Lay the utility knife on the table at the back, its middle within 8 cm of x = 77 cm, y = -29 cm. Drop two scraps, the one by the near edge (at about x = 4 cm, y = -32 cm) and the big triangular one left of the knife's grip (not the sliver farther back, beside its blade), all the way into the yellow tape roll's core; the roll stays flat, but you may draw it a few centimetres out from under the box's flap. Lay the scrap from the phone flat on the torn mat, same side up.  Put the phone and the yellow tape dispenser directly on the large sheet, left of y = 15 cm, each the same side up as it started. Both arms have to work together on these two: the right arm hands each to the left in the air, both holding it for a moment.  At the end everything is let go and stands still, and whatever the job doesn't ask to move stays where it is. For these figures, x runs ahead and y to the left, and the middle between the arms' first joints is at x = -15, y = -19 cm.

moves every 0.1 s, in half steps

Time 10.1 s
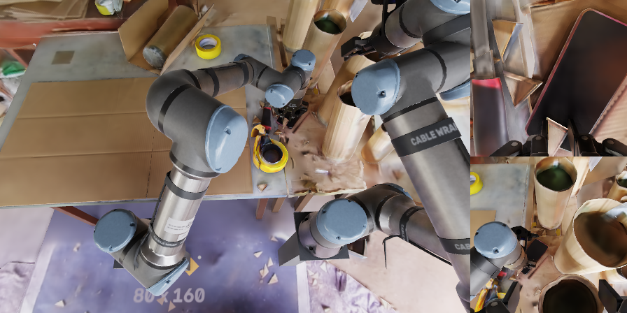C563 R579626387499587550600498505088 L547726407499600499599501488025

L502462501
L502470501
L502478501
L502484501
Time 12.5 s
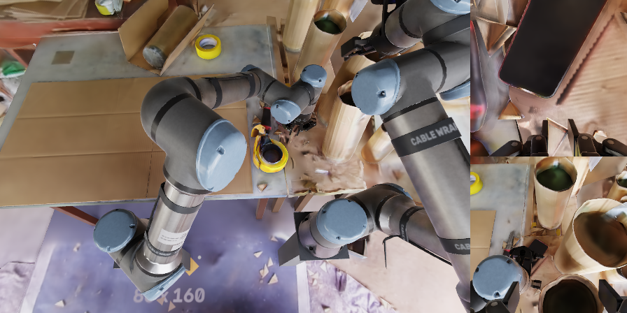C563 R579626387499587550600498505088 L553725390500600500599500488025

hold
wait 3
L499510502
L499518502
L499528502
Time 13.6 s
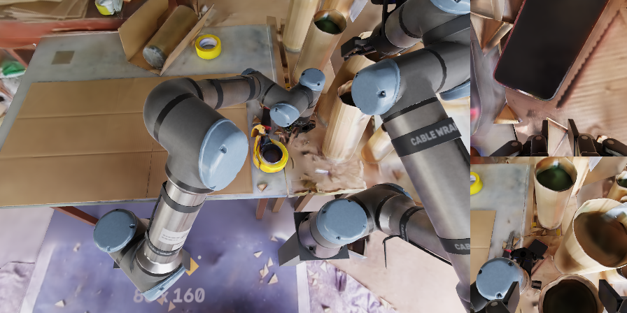C563 R579626387499587550600498505088 L553729390500600500599500488025

L498518499500500500523
L498514499500500500523
L498510499500500500523
L498508499499500502523
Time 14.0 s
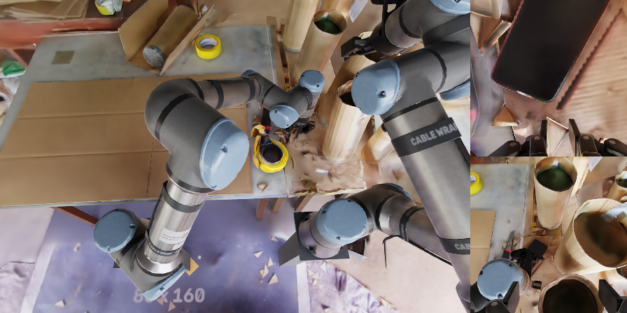C563 R579626387499587550600498505088 L553730389500600500599500488037

L500506500499500502520
L500506500
hold
hold
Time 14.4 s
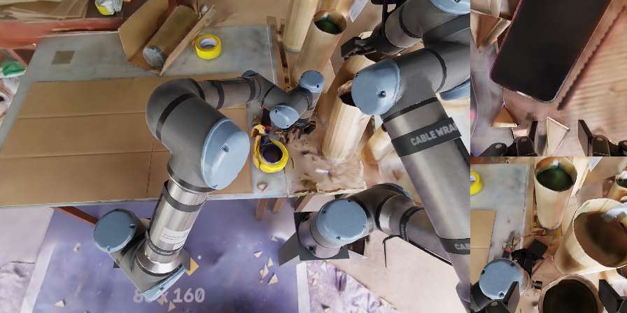C563 R579626387499587550600498505088 L553731389500600500599500488048

hold
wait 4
L500486500
L500476500
L500464500
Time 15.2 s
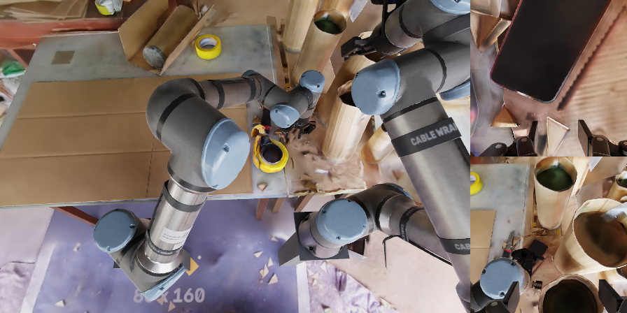C563 R579626387499587550600498505088 L553730389499600499599501488048

L500454500
L500450500
L500450500
L500460500
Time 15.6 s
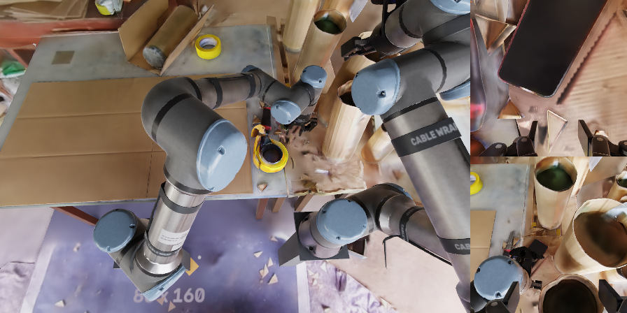C563 R579626387499587550600498505088 L553725389499600499599501488048

L500472500
L500482500
L500488503
L500492503
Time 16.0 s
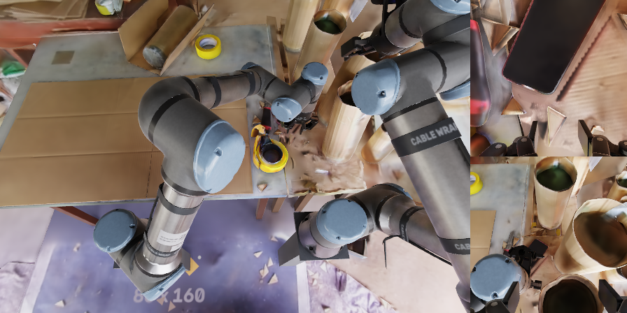C563 R579626387499587550600498505088 L553722389499600500599501488048

L500496503
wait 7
L500504497
L500504497
L498504499
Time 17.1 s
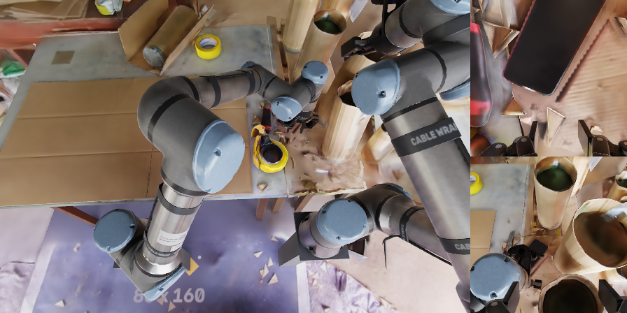C563 R579626387499587550600498505088 L553722390500600500599500488048

L492500501498504499500
L482496506497506497500
L470490515495512496500
L458482520495516493500
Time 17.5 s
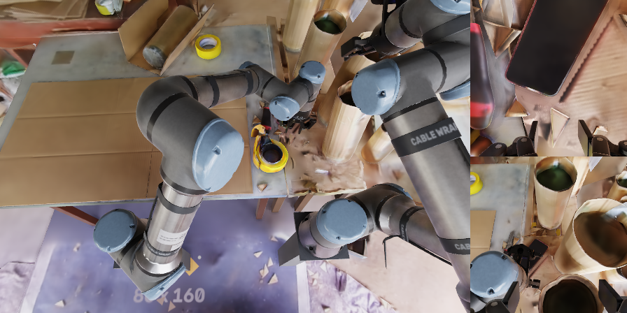C563 R579626387499587550600498505088 L551722390500600499599500485048

L445474527493520492500
L434470531493524489500
L421466534492528488500
L411464536491532485500
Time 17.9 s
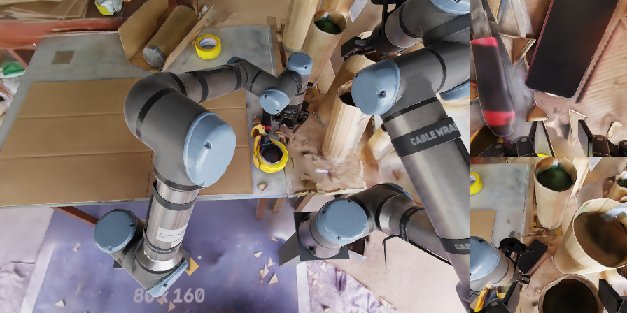C563 R579626387499587550600498505088 L544719394504600495597495476048

L402460539491536482500
L393456540492540481500
L387454538493542477500
L381452535496544473500
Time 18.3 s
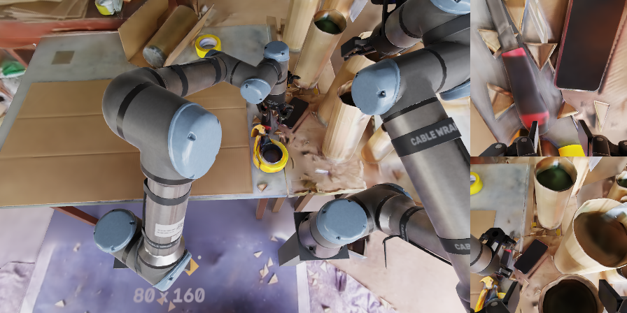C563 R579626387499587550600498505088 L531715399510599490591487461048

L376450533497546472500
L374448529501546470500
L371446526504548467500
L372446522508548465500
